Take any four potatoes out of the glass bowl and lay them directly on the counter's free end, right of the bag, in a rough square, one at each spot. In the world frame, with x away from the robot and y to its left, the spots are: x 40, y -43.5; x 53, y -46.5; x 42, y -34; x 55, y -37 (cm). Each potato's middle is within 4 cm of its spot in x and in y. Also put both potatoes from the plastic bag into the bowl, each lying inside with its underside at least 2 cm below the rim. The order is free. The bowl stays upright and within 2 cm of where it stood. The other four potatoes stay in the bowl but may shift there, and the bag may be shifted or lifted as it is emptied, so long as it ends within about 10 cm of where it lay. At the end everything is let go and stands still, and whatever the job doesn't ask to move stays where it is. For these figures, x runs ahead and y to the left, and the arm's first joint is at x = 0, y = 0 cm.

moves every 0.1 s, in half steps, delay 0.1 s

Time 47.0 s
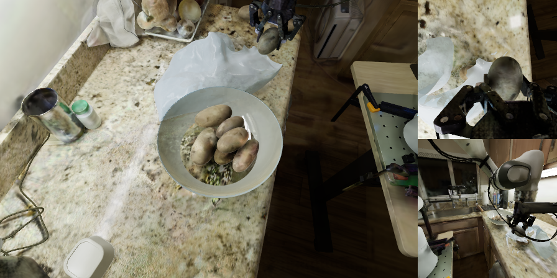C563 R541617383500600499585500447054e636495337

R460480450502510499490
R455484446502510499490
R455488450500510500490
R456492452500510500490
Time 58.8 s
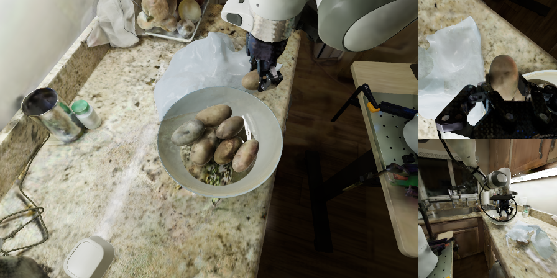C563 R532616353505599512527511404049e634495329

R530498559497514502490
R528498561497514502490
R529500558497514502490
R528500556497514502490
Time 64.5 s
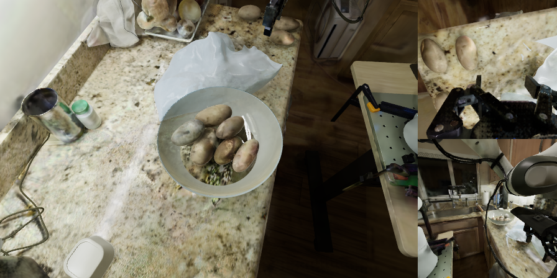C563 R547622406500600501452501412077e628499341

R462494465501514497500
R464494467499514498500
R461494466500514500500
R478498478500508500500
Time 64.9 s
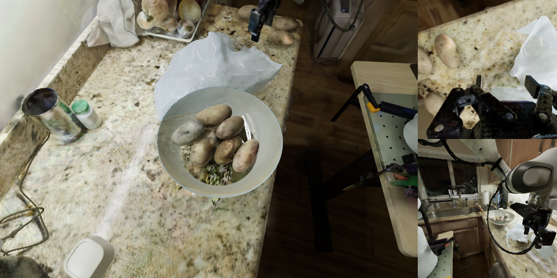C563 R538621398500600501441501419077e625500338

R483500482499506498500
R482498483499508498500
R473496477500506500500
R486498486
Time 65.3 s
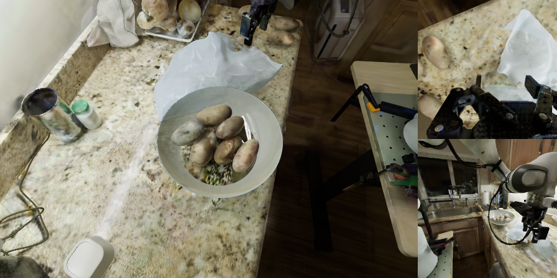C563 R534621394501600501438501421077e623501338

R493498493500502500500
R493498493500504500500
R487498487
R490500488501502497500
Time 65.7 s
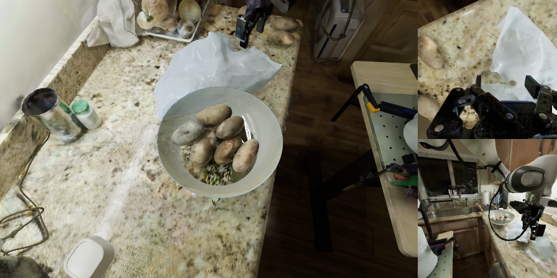C563 R531621392500600501437501423077e622501337

R494498494
R494498494
R492498491500502500500
R492498491
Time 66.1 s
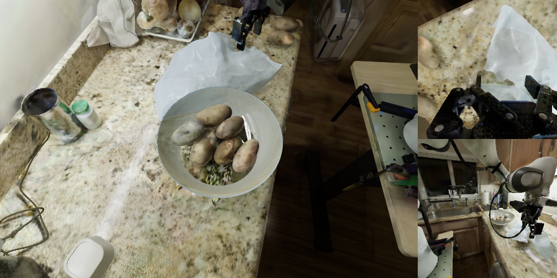C563 R529622390501600501436501423077e621502336

R497498495
hold
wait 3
R494518494500496500500
R487538487500492500500
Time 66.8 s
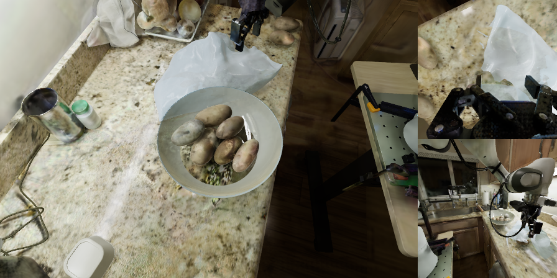C563 R529622389501600501436501423077e620502336

R480552484500490500500
R482552488499490503500
R486544493499490503500
R489544495498490501500
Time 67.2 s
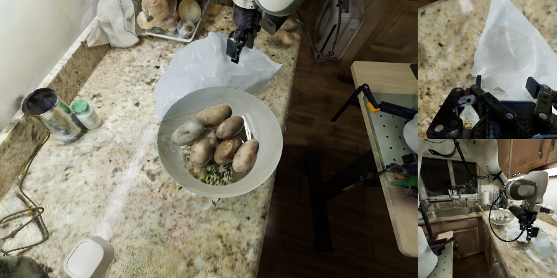C563 R526632386501600501442501419077e615506336

R492528496
R494524499
R498522501
R498530501
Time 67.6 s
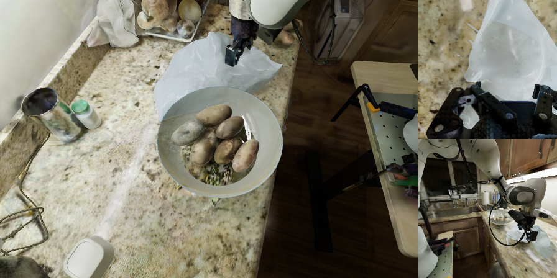C563 R525638386501600500444500417077e611508336

R497522499
R497512499
R498510501
R498516501
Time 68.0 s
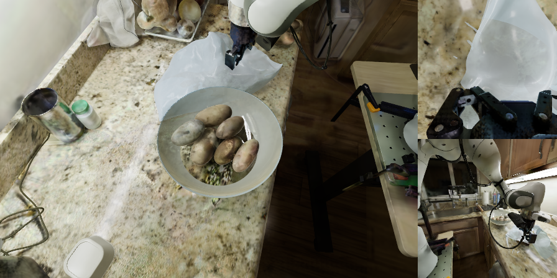C563 R525642386501600500444500417077e609510336

R497516499
R497512499
R498510501
R498508501500500500460
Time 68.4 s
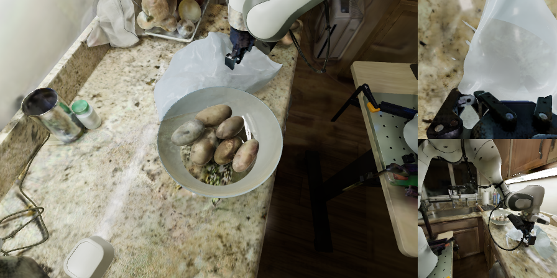C563 R525645386501600500444501417077e608511337

R498506501500500500460
R497502499501500502460
R497500499501500502460
R499500498500500500460
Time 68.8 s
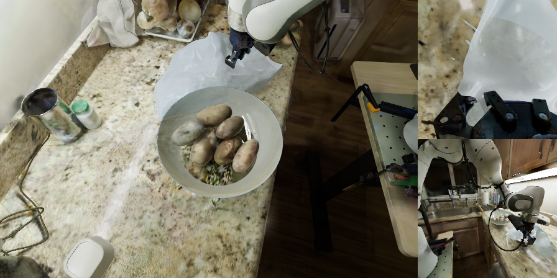C563 R524646386500600501444501417051e607512337

R502500499500500500460
R502500499500500500460
R500480500500500500460
R500458500
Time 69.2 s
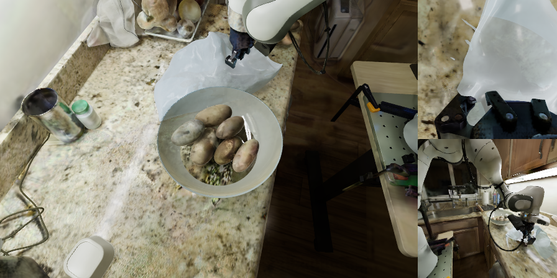C563 R524645386500600500444500417051e609510337

R499414491500494500490
R499390484500488500490
R492394459500474500490
R488416446501464497490
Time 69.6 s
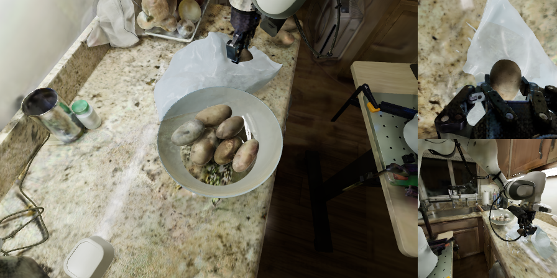C563 R523625381499600500454500411051e617504335

R482448440502468499490
R484462446502472499490
R487474448500472500490
R485478445500470500490
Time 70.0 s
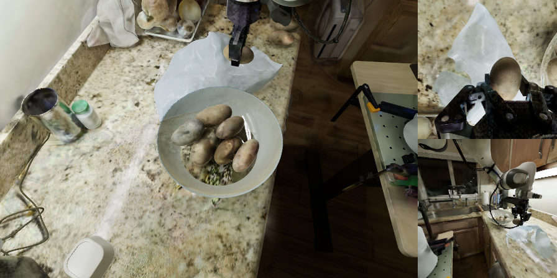C563 R520616368500600500476500403051e622501332

R482482440500468500490
R482486440500468500490
R483490442500468500490
R483492442502468499490
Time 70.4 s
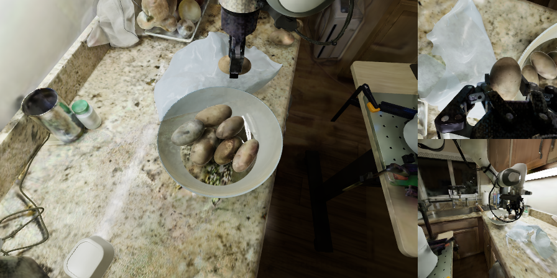C563 R515614355500600500500500400051e623500330

R483496442502468499490
R479496439500468500490
R481500443500468500490
R481498443500468500490
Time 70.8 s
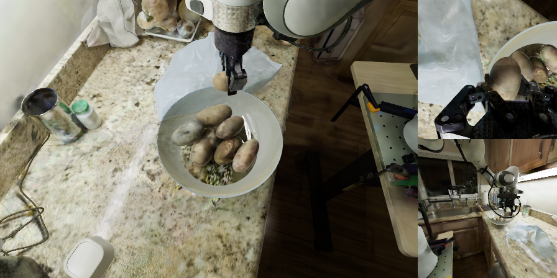C563 R512613341500600500525500403051e621501327

R480498441500468500490
R479498439500468500490
R479500442502468499490
R480498441502468499490
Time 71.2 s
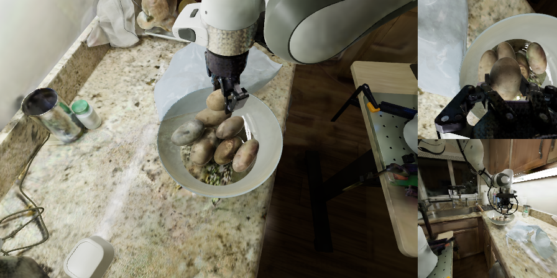C563 R508614327500600500548500412051e619502324

R480500441500470500490
R480504441500470500490
R479510442500472500490
R477514441500472500490
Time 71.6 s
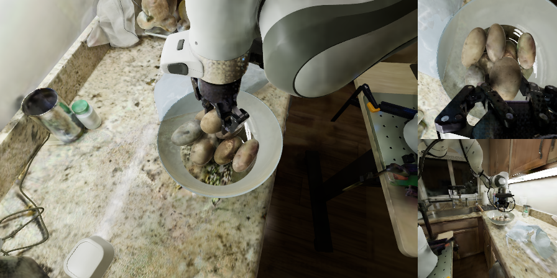C563 R505614315500600500565500424051e616504322

R480520444502474499490
R480526448502476499490
R484538458500478500490
R485544467501480502490
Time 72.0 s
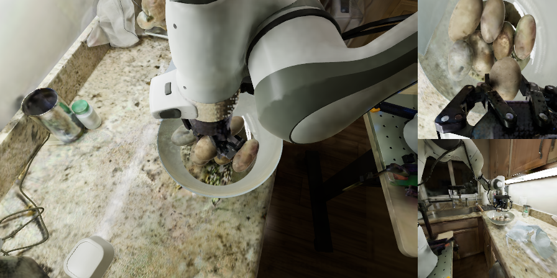C563 R501621302501600500580499439051e611509318

R491528487501488502490
R493524493
R493524497
R495530496
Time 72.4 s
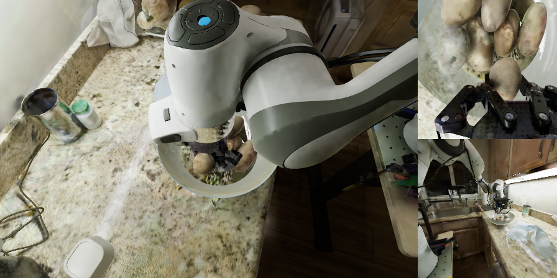C563 R500627299500600500583500444051e608512317

R495528496
R496516501
R497516502
R498514501
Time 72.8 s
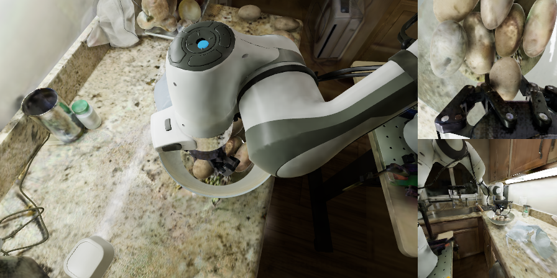C563 R500632299500600500583500444051e605514317

R498510501
R498508501
R497512499
R496514501
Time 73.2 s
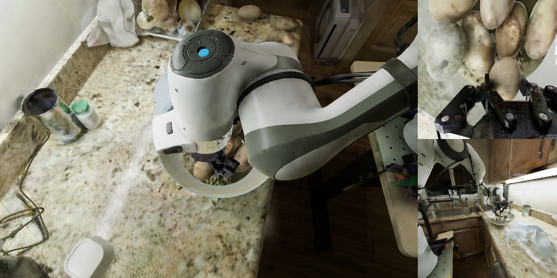C563 R500635299500600500583500444051e604515316

R496510501
hold
hold
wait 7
R501500502500498500514
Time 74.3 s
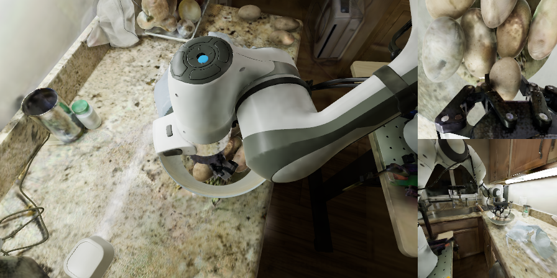C563 R499637299500600500583500444051e604515316

R501498502500498500514
R501498502500500500514
R500496500500500500509
R501474497
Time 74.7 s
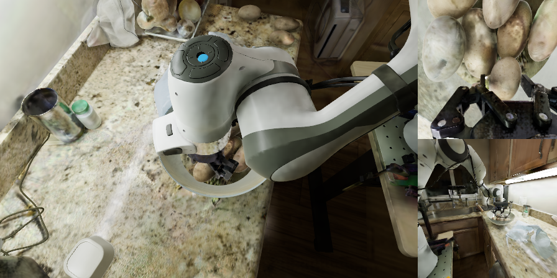C563 R499637299500600500583500444066e604515317

R502452496
R518432502
R533432510
R550448517500504500500
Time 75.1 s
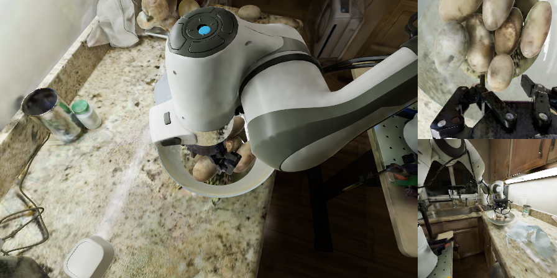C563 R502625300500600500583500444066e610510318

R559458521
R553472515500504500500
R540480510
R527488508500504500500
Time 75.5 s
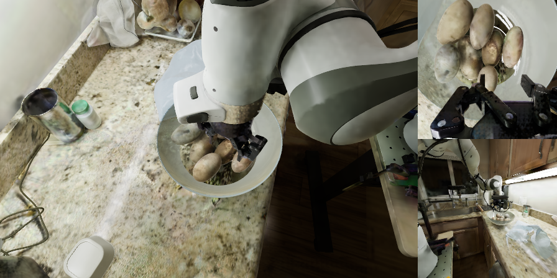C563 R512618304500600500581500441066e619503320

R515494504
R514492503
R516492502
R519490504
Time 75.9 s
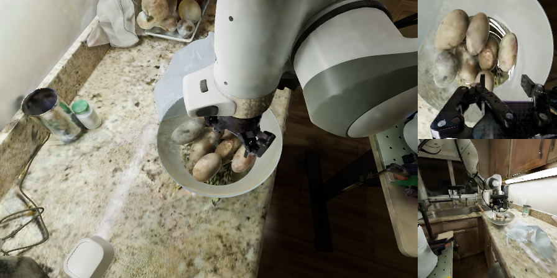C563 R514617305500600500580500440065e622501321

R515490504
R509494503
R509496503
R511492502
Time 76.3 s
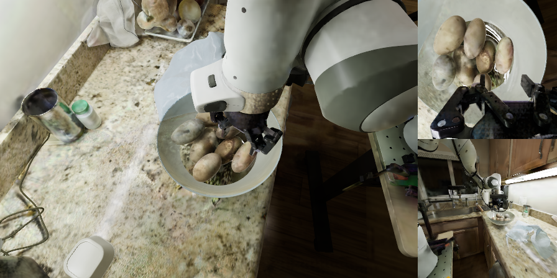C563 R517616306500600500580500440065e625500321

R514492503
R508494502
R504498499
hold
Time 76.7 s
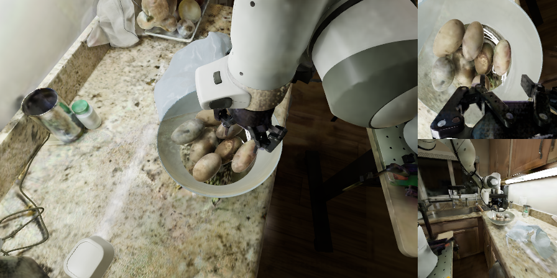C563 R518615306500600500580500440065e626499321

hold
R509522499502502503500
R518544498506502506500
R519558497507502507500
R514552496506502508500
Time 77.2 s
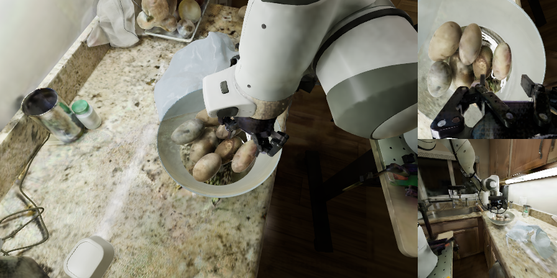C563 R521623306497600503579504439065e626499321

R504528499503502505500
R503526501
R497526499
R497530499
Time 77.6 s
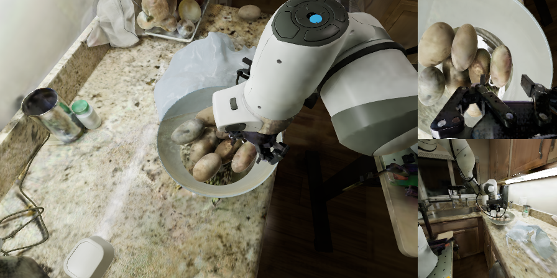C563 R522629306495600504579506438065e624500320

R497526499
R500516500
R500514500
R500512500
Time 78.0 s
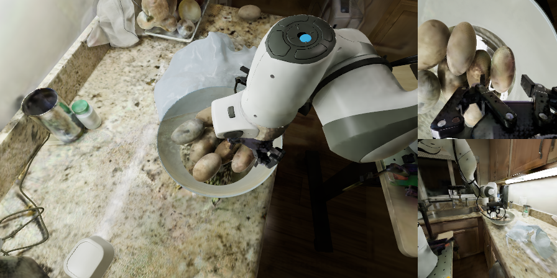C563 R522634306495600504579506438065e621502320

R498510501
R498512501
R498510501
R499508498
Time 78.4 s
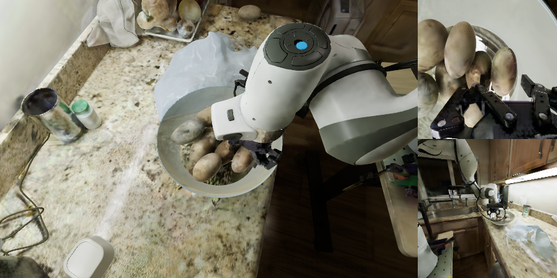C563 R522636306495600504578506438065e620502320

R499504498
R500504500501500502460
R500504500501500502460
R502504499500500500460
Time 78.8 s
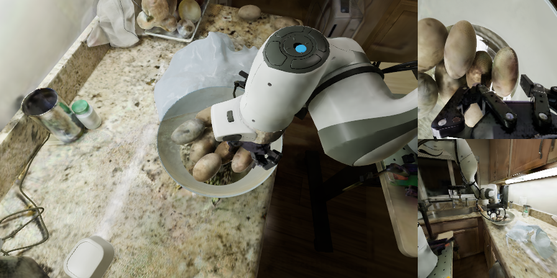C563 R521636306494600504578507438058e619503319

R507508496501500497460
R500504500500500500460
R500504500500500500460
R500504500500500500460
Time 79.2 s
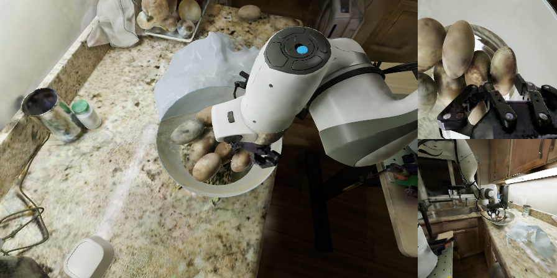C563 R521637306494600504579507438043e621502320

R500504500
R500504500
R500504500
R502482499
R503460498
R507416507500504500490
R511388517500506500490
R513398552499514498490
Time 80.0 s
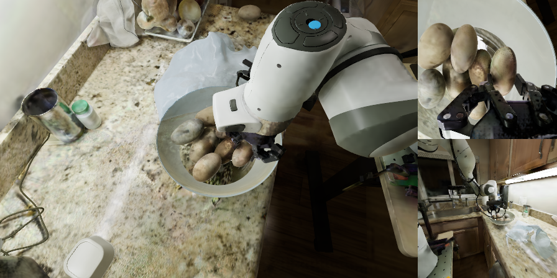C563 R522622308494600505577508437043e626499322

R511422579498520497490
R507462584499518498490
R506480563499514498490
R508494552499514498490
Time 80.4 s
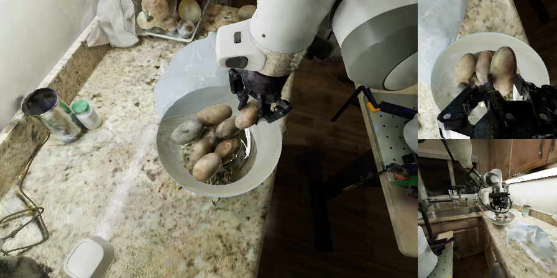C563 R524612323495600505568507427043e634495325

R505496562499516498490
R504496567500516500490
R506498563500516500490
R505500562499516498490
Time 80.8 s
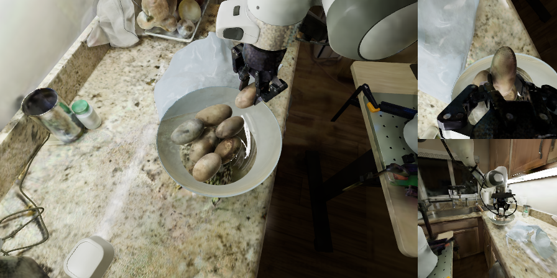C563 R525612338497600505558506419043e634495328

R504500564497516499490
R503500563497518499490
R502500561498518501490
R502500561500518500490
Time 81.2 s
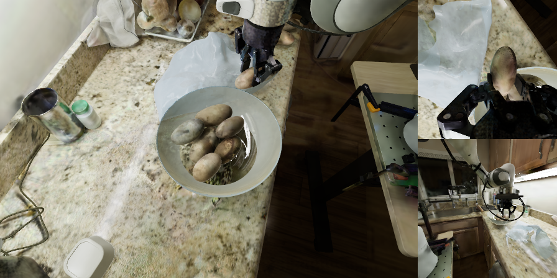C563 R526613353498600504546505411043e633496330

R500500562499518498490
R500500562499518498490
R501500564497518499490
R503500563498518501490
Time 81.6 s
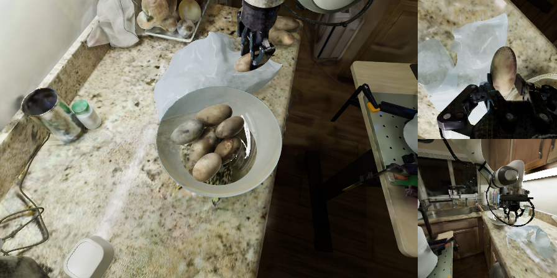C563 R526613365499600504535505406043e631497333

R503500563497518499490
R500500562499518498490
R500500562499518498490
R500500562498518501490
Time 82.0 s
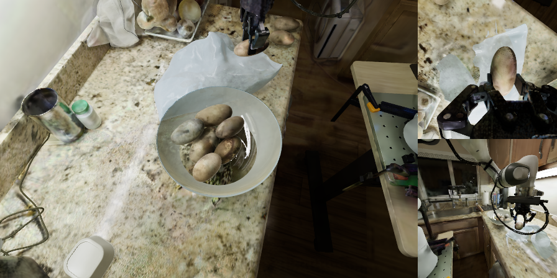C563 R527614380500600504521504402043e628498335

R502498561497518499490
R501498564497518499490
R499500563497518499490
R500500562498516501490
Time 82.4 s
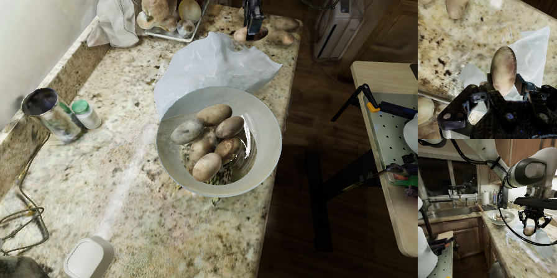C563 R528615396500600503505503400043e623501339

R500500562498516501490
R500498562497516499490
R500500562497516499490
R499502563497516499490
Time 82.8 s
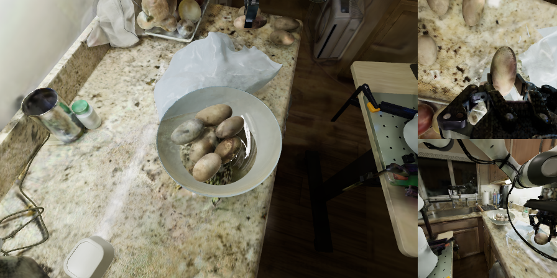C563 R529616408500600502494502400043e619504343

R500504562498516501490
R499512560499514498490
R500520558499514498490
R497534550498514501490
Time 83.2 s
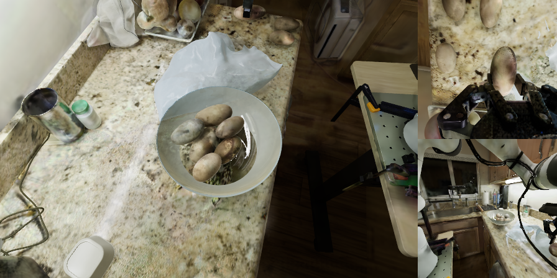C563 R530619424501600502481502402043e613510349

R498542544498512501490
R498548530498510501490
R493550519498510501490
R493546507499506503490
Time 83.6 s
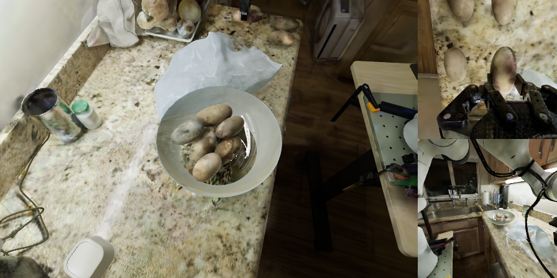C563 R531629431501600501473501404043e608515353

R495538503
R496524501
R497518499
R496516498
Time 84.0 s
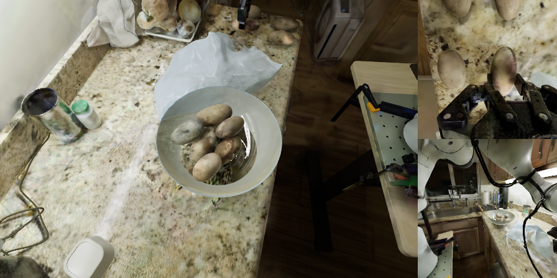C563 R531637432500600501471501404043e605519355

R496516498
R496510498
R497508499
R496508498
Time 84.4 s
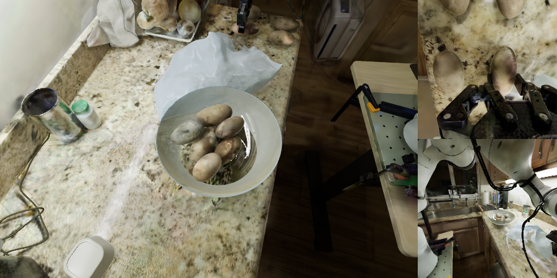C563 R531640432500600501471501404043e604520355

R496512498
R496510498
R496506498
R496506498
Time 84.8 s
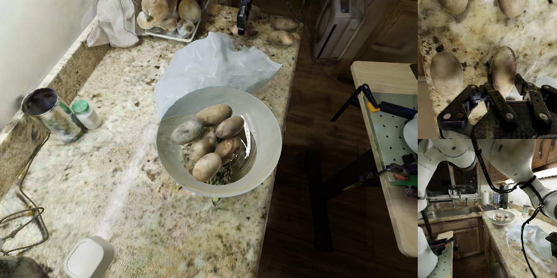C563 R531642432500600501471501404043e604521356

R496506498
R496504498
R496504498
R496504498
R496504498
R496504498
R496504498
R496504498500500500518
R496504498500500500518
R496502498500500500518
R496498498498500501513
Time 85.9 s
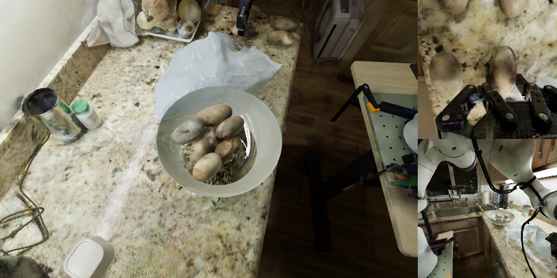C563 R530643432501600501471501404053e604521356

R499470498
R502452499
R506428498500500500526
R510420501501500497526
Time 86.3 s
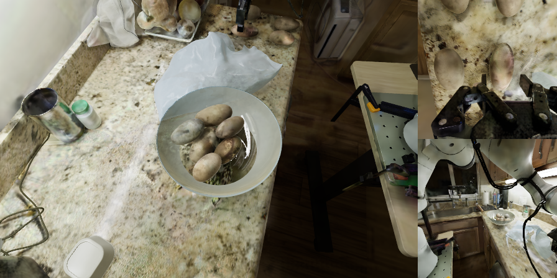C563 R530634432499600500471500404063e607518355

R517418501501500497524
R521420503499500498515
R527422504500500500506
R528422506
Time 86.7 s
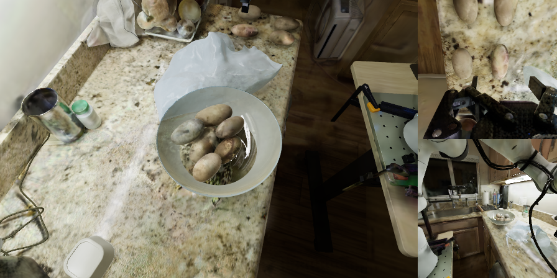C563 R533619433500600501471500404088e612512353

R527426504
R528430506
R521448503
R516462502
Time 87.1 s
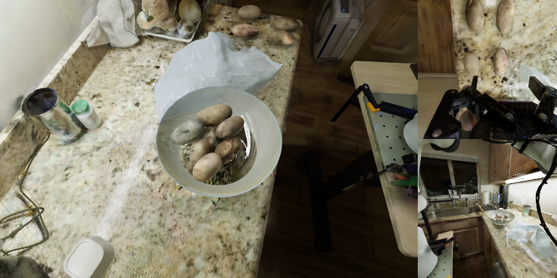C563 R538604435499600501471501404087e618507351

R507484500
R504496499
hold
hold
